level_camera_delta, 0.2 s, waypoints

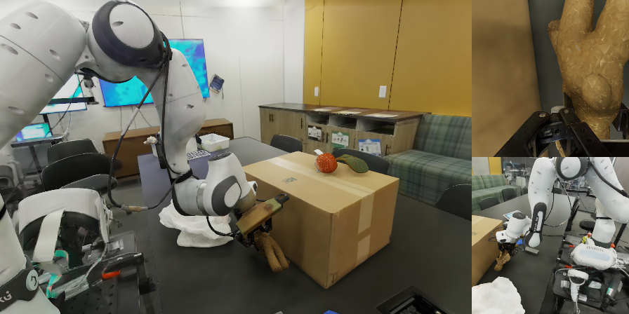R 50 511 647, 31 94 10, -86 32 -40, 37. Camera 607, -2 30 95, 100 7 0

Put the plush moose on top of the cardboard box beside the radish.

R500499501500500500464
